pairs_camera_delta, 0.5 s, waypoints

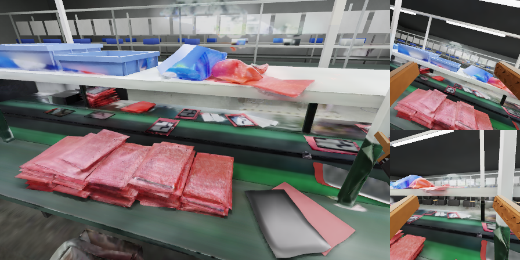R 437 17 395, 3 -72 70, 100 3 -1, 72. L -495 -72 111, 2 -68 73, 95 -22 -23, 72. Base. Head 0 27. Camera 634, 0 -90 -44

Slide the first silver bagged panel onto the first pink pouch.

R: position x=+0 y=+0 z=+0 rotation rx=-0.1 ry=+0.0 rz=+0.0 | L: position x=+0 y=+0 z=+0 rotation rx=-0.1 ry=+0.0 rz=-0.1 | base forward=+25 left=-2 turn_left=+0.9
